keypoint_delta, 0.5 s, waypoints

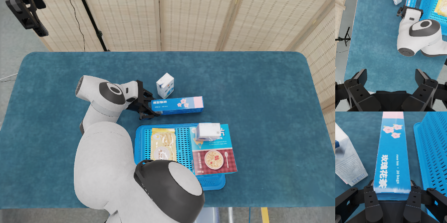R -47 794 343, 72 69 6, 9 -1 -100, 47. L -298 359 386, 0 100 0, 28 0 -96, 85. Camera 830, 0 92 38, 100 0 0

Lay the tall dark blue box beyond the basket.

R501512500495504502494505493 L500500500501500496499500504
